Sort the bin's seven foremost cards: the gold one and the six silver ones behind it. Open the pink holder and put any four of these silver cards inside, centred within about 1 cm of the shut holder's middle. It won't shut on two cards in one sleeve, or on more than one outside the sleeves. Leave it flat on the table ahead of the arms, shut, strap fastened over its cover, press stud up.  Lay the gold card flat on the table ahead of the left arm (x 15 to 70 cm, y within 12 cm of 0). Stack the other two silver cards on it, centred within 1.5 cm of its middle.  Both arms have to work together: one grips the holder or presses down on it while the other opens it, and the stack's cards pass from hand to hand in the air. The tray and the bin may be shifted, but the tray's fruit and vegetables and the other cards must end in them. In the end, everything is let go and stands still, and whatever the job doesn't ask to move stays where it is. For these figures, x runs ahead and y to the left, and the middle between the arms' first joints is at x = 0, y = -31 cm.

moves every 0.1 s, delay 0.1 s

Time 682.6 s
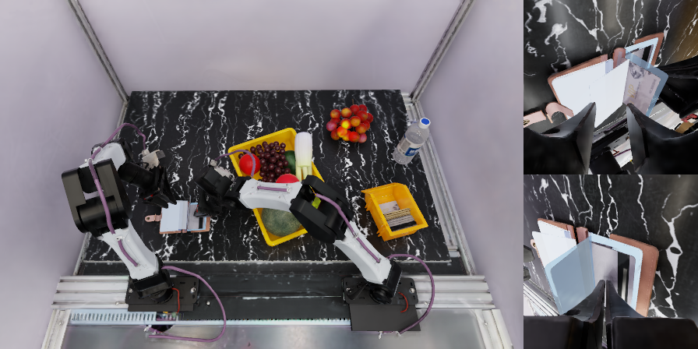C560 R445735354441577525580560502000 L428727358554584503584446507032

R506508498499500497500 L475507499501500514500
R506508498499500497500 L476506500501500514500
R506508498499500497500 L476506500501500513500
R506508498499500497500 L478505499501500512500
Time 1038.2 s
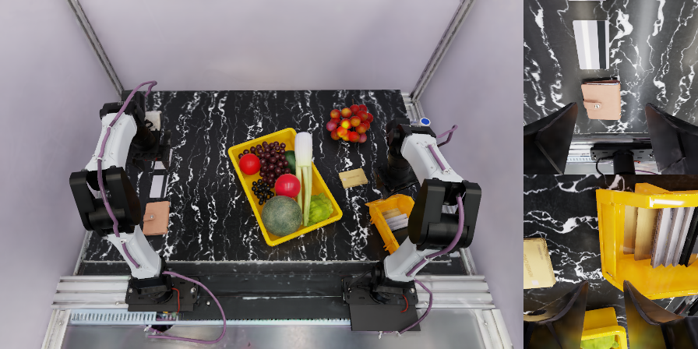C560 R593717360526597496528489405036 L418707379502598518600498501071

R519497479498496499500
R517498481499497499500
R515498485499497499500
R513498487
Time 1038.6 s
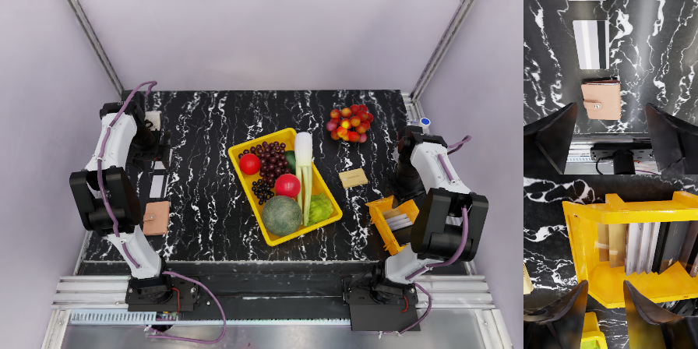C560 R598717353526596494529486405035 L418707379502598518600498501071

R510497493
R507497496
R505497499
R504498500
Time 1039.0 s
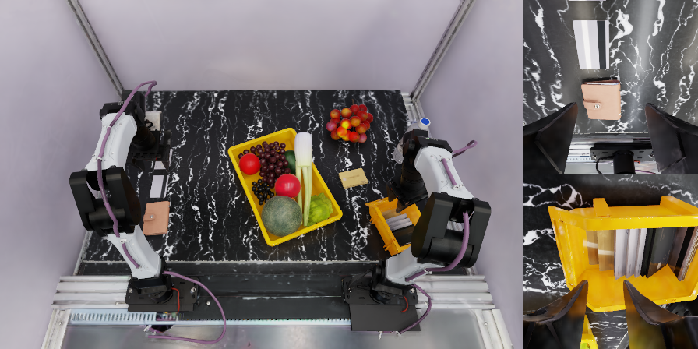C560 R600717351526596493530485406035 L418707379502598518600498501071

R504498500
R504497500
R504498500
R503498500
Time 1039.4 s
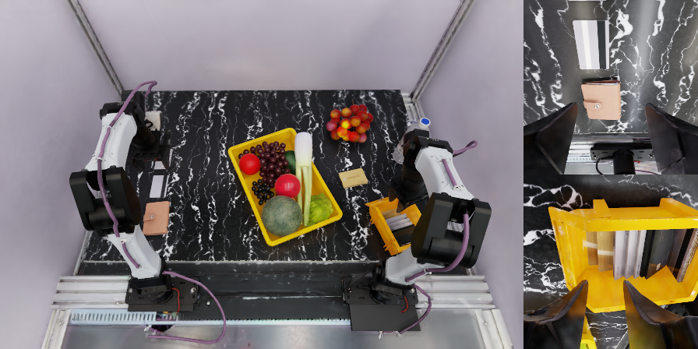C560 R600717351527596494531486406035 L418707379502598518600498501071

hold
hold
hold
hold
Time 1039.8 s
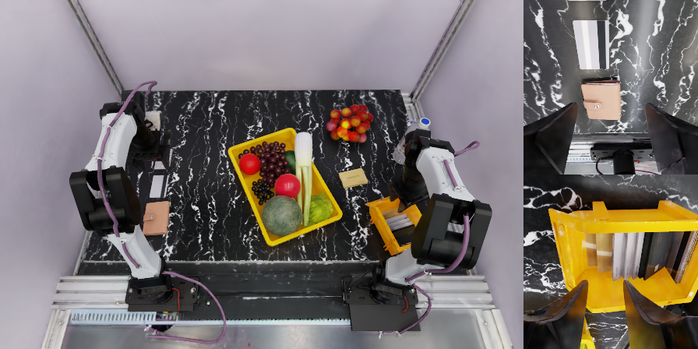C560 R601717351527596495532486406035 L418707379502598518600498501071

R500500501500501500474
R500500501500501500475
R500500501500501500482
hold
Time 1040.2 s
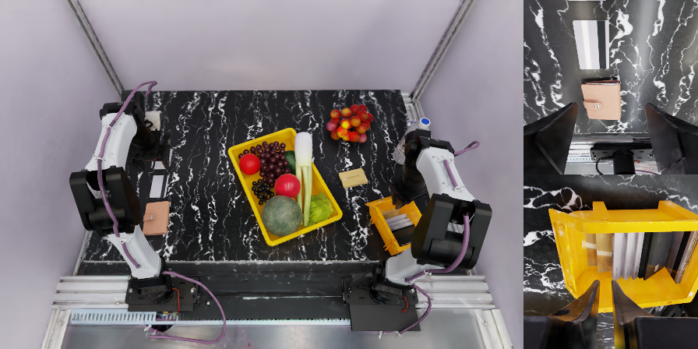C560 R601717351527596495532486406011 L418707379502598518600498501071

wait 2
R499505505504500501500
R498511509507500502500
R496517513511500504495
R494520515513500505495
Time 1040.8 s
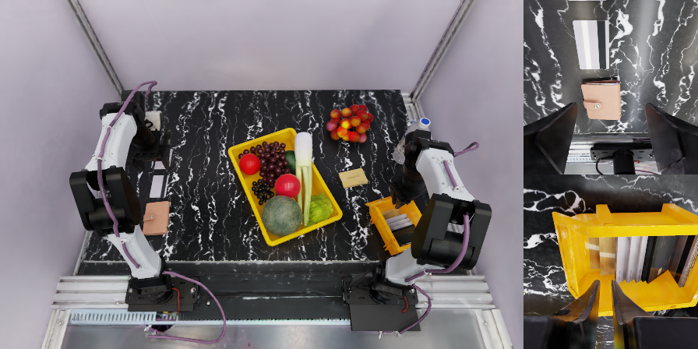C560 R601719351527596497531488406008 L418707379502598518600498501071

R493519517515500506492
R493518519515499506500
R493518517513499506500
R493517516511498505500
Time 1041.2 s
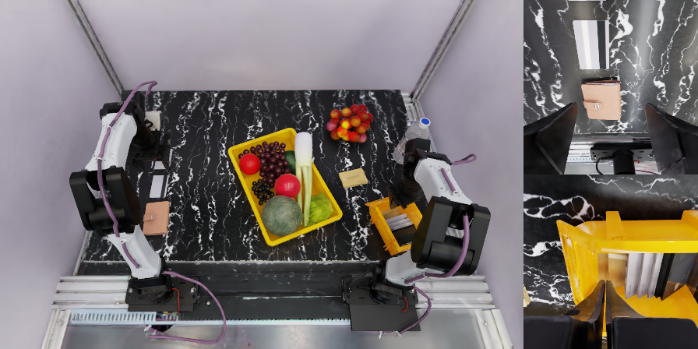C560 R601725353525597505530497405000 L418707379502598518600498501071

R493515515510498505500
R493512515508498504500
R492507516507498504500
R491504517505498504500
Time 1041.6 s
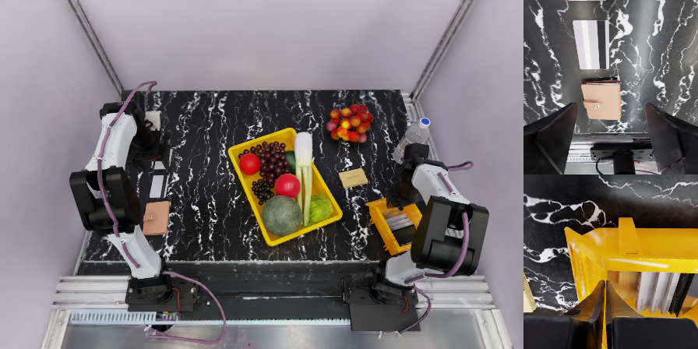C560 R600729356524596512530504405000 L418707379502598518600498501071

R490504517503498504500
R488505517501498504500
R488503520502498504500
R488499523503498504500
